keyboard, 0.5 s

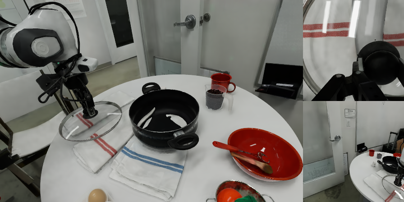R -287 326 465, -2 100 -2, -71 0 71, 46. Camera 418, -7 55 83, 99 12 0

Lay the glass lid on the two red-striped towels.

> f21 x40
